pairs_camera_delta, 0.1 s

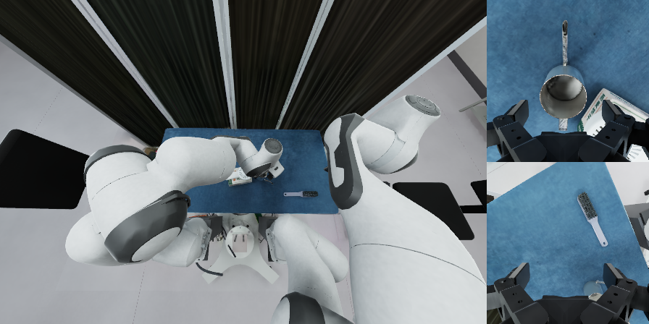R 376 -4 594, -1 36 93, -48 82 -32, 85. L 112 56 812, 0 35 94, -75 62 -24, 85. Camera 884, 0 -35 -94

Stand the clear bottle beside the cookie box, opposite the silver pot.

R: position x=+0 y=+0 z=+0 grip=+1 | L: position x=-45 y=+2 z=-30 rotation rx=+0.0 ry=-0.9 rz=-2.3 grip=-1
